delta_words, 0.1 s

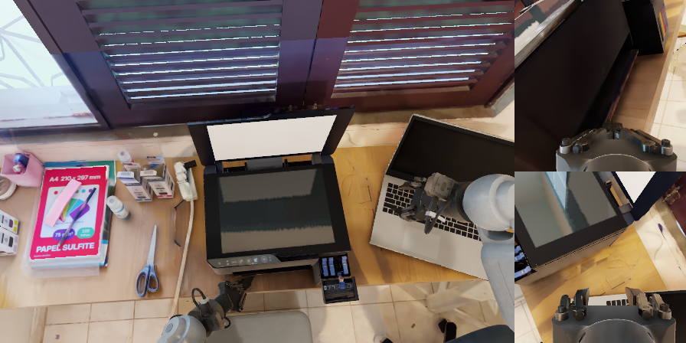R 340 907 339, -21 91 35, 37 -25 89, 55. L -15 1177 198, 56 57 60, 45 40 -80, 0. Camera 1203, 0 91 41, 100 0 0

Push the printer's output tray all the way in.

R right 0 tipaway 0 open 1 L left 2 down 1 away 3 tipaway 0
